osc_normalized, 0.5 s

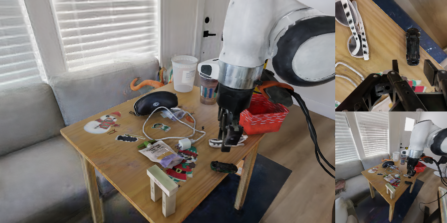R 454 145 88, 2 -2 -100, -54 84 -2, 43. Camera 328 586 445, 48 -70 -52, -82 -57 1

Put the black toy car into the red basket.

[-0.006, 0.006, -0.001, 0.005, 0.001, -0.005, 0.03]
